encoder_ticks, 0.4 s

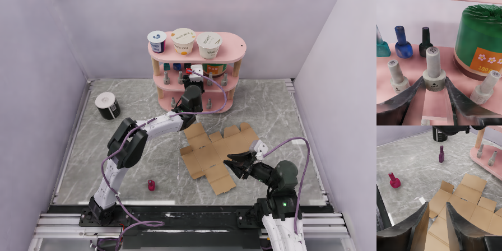R joints 5 9 19 -10 -51 1, 157 -160 225, 55 83 -1, 83 -55 -1, 26. L joints -45 128 98 39 -47 4, 527 -35 250, 99 5 10, 4 -100 6, 27. Camera -187 -25 966, 54 1 -84, 1 -100 0
2100,2151,2260,1935,1465,2058,26,1533,3507,3163,2491,1516,2090,27

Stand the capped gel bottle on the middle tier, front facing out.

2101,2149,2261,1937,1473,2062,26,1532,3534,3154,2482,1534,2093,0
